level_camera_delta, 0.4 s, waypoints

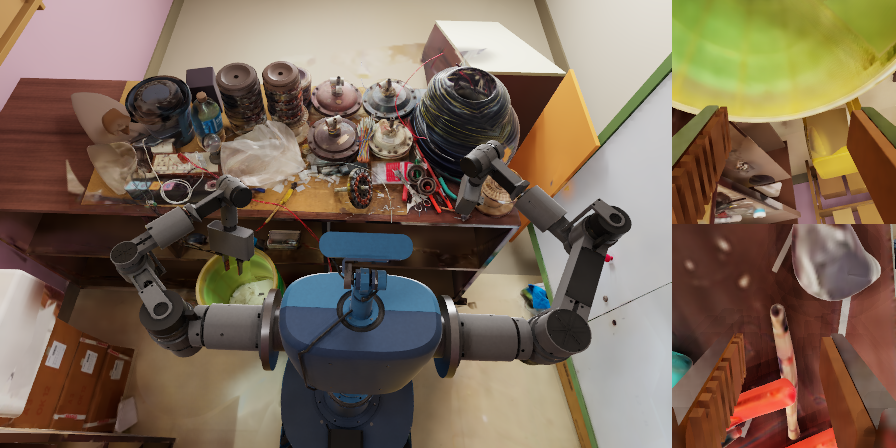R 403 1101 655, -3 100 2, -32 1 -95, 26. L -321 1153 459, -7 86 -51, 93 -13 -35, 40. Camera 1131, 0 88 47, 100 0 0

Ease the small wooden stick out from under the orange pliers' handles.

R499517500500500500493 L500500500500500500501
